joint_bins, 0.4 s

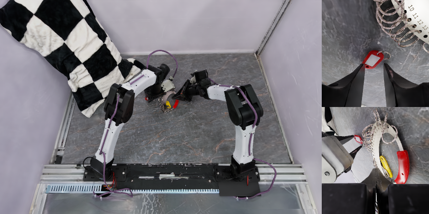R joints 19 119 69 2 -36 58, 400 -28 42, 31 75 -59, -25 -53 -81, 0. L joints -31 136 112 -61 -9 34, 409 113 15, 15 8 -99, -89 -43 -17, 28. Camera -167 14 956, 48 3 -88, 1 -100 -3

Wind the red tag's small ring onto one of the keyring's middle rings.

128 128 128 128 128 128 0 122 118 109 148 107 75 80
